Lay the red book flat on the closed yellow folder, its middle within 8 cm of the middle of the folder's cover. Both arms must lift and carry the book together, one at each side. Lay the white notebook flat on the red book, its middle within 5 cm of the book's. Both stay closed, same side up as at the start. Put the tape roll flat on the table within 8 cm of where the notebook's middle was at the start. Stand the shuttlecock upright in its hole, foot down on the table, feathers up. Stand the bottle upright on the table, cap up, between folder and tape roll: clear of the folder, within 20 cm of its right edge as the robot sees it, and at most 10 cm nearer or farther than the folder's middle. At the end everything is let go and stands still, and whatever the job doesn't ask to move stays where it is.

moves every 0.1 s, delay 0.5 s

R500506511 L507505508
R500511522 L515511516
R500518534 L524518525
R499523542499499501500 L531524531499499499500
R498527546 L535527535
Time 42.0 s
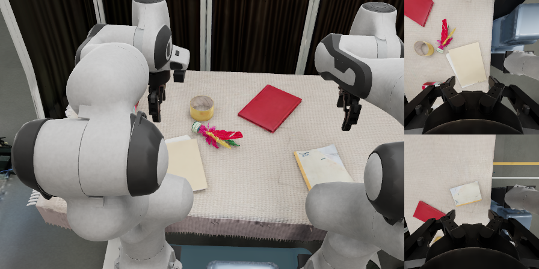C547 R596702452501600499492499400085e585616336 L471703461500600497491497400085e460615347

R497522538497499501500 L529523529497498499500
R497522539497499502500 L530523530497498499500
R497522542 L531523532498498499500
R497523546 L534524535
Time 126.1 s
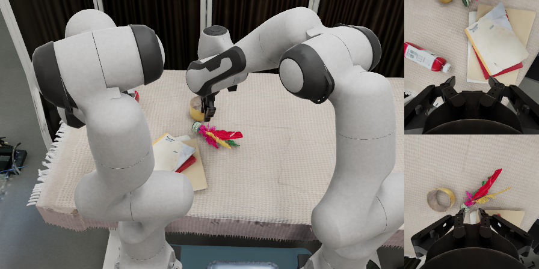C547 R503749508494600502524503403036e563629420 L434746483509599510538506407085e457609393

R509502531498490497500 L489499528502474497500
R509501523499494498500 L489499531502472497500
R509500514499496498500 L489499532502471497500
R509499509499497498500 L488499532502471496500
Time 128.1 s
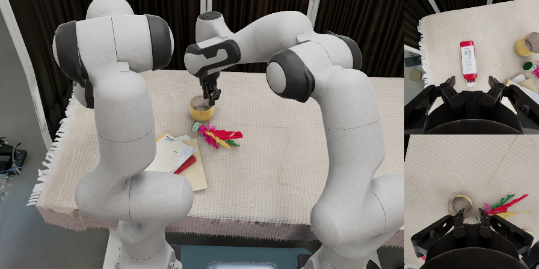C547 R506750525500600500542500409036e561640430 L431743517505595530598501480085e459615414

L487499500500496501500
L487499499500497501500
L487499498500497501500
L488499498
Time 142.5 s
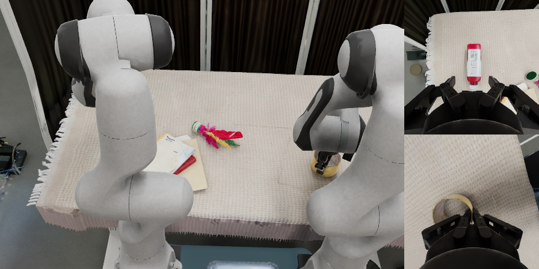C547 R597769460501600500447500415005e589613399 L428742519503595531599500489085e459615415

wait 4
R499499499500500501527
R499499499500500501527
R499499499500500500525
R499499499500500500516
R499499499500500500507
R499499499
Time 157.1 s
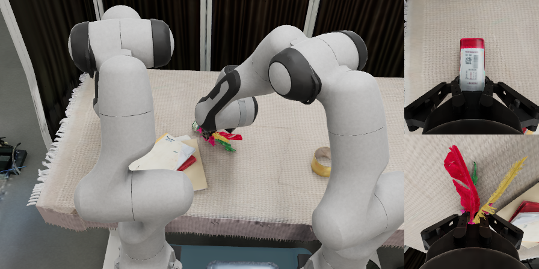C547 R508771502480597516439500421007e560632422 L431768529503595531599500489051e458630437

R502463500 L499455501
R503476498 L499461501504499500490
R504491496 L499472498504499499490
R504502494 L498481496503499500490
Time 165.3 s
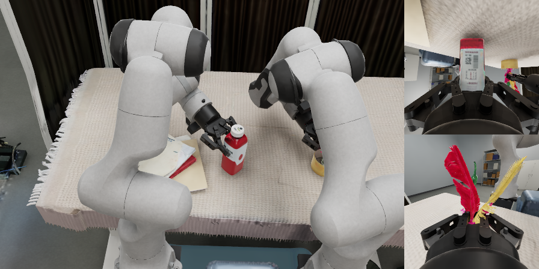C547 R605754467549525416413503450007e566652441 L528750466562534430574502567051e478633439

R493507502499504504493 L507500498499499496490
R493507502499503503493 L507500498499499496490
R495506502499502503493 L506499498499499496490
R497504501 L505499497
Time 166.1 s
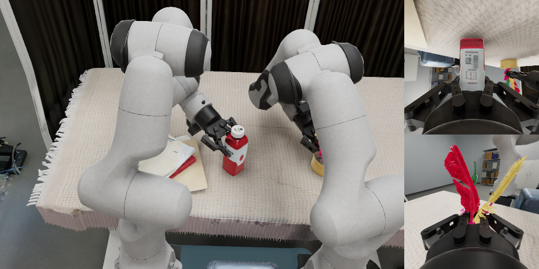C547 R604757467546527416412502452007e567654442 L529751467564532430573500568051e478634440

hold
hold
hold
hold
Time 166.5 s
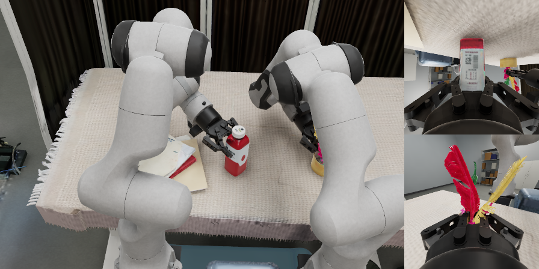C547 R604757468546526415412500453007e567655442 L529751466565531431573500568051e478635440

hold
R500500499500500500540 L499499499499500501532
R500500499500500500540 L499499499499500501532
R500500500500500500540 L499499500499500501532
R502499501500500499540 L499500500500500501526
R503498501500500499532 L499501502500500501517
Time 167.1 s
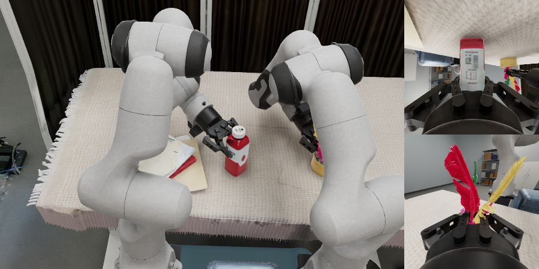C547 R604757468546526415412500453007e567655443 L529751466565531430573499568051e478635440

R502497502501500499523 L499501502501500501509
R502497501501500499514 L499501502
R503497501500500499505 L499501502
R503497500 L499501501
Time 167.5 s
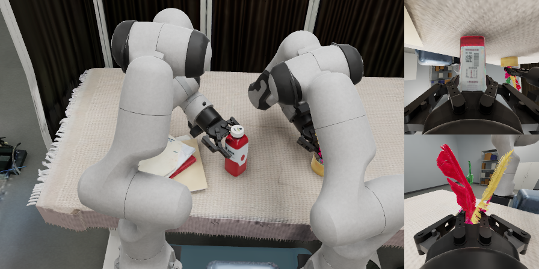C547 R603758467545526415412499453037e567655443 L530750466565530430574500568074e478635440

R502498500 L499501501
R501498500 L499502501
L499502500
hold
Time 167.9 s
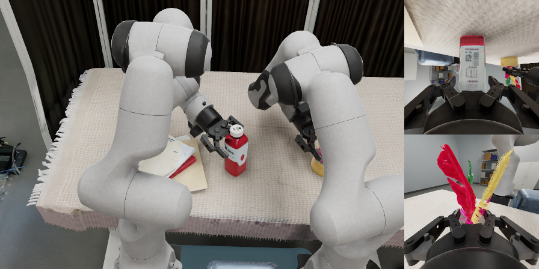C547 R603758467545526415412499453060e567656443 L530750466565530430574500568083e478635440

hold
hold
R496496508 L493497506
R492494516 L486494513
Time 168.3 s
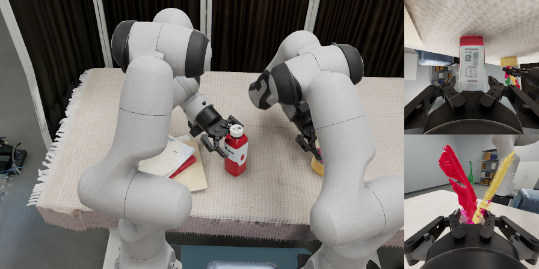C547 R604758468545526415412500453060e567656443 L530750466565530430573499568083e478635440

R488493525 L479490521
R485494529 L476487524
R484497528 L477486523
R486500524 L480488519
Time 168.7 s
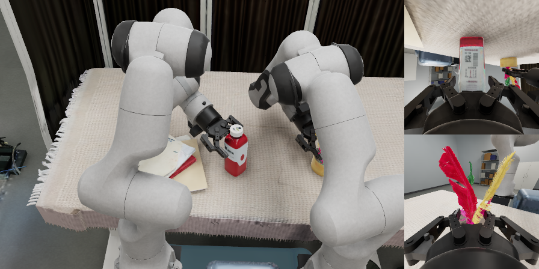C547 R603757468545526414411500453060e567656443 L529750466565531430573500568083e478635440

R488502520 L484491515497501499500
R490503516 L487494511497501499500
R491504513 L489496509497501498500
R492504511 L490497507497502498500
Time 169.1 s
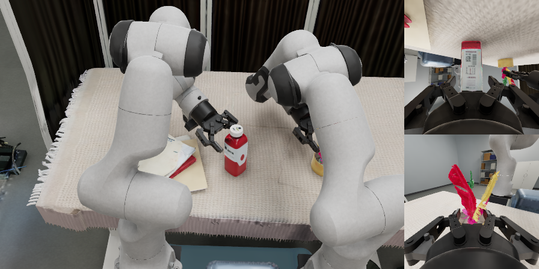C547 R600753475545526415412502453060e566658444 L524748473565533431573499569083e476635440

R492503510 L490497507497502498500
R492503510 L490497507497502498500
R492503510 L490497507497501498500
R493504508 L491498506497501498500
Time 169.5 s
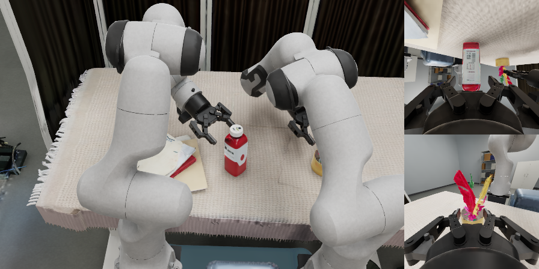C547 R598752480546525415412502453060e566662445 L520745477565534432572500569083e474635441

R494505505 L493498504497501498500
R495505503 L495499502497501498500
R496505501499501503500 L496499501497501498500
R497505500500501503500 L496499500497502498500
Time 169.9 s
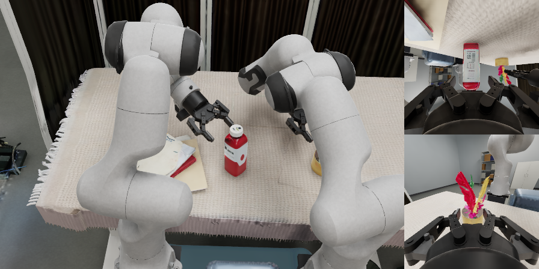C547 R597751482547525415412502452060e565665446 L518744479565534432573500569083e474636442

R497505500500501503500 L496499500497502498500
R497504500 L497500501
R498504501 L498501501
R499503501
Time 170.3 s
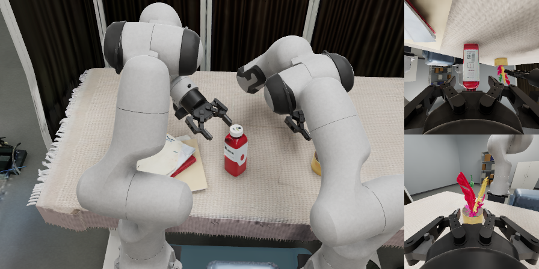C547 R596751483547525415412502452060e565666446 L517744480565534432572500569083e473637442

hold
L502499499
L502499499
hold
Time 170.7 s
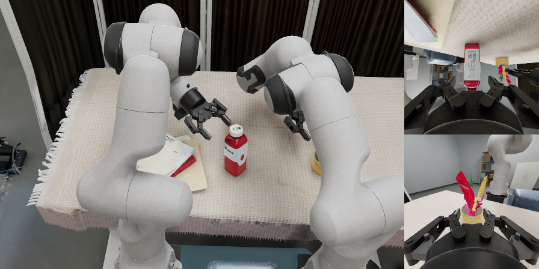C547 R595752483546526415412500453060e565667447 L516744480564531430573501568083e473638443

hold
hold
hold
hold
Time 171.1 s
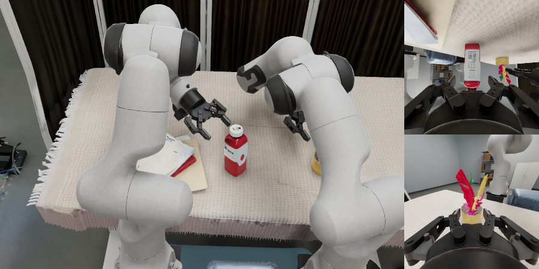C547 R595753484545526415412500453060e566667447 L517744480564530430574501567083e473639444

hold
hold
hold
hold
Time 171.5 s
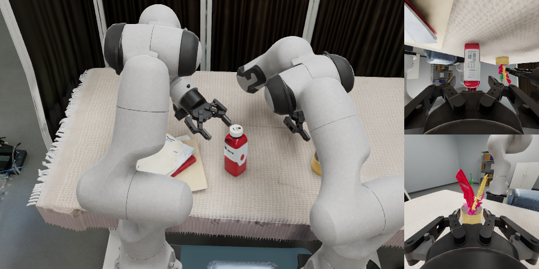C547 R595753484545526415412500453060e566667447 L517744480564530430574501568083e473639444

hold
hold
hold
hold
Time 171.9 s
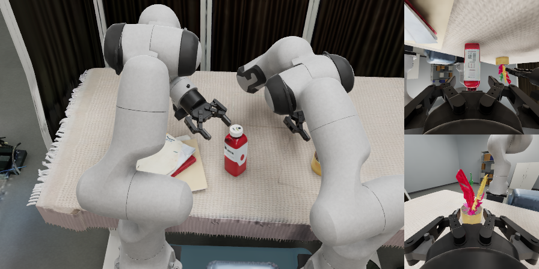C547 R595753484545526415412500453060e566667447 L517744480564530430574501568083e473639444

hold
hold
hold
hold
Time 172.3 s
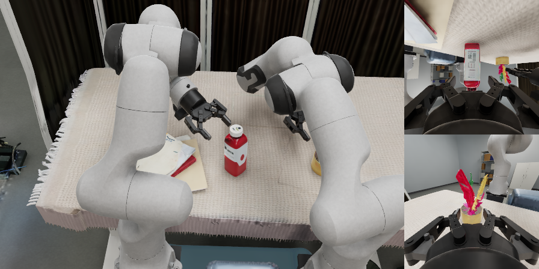C547 R595753484545526415412500453060e566667447 L517744480564530430574501568083e473639444

done
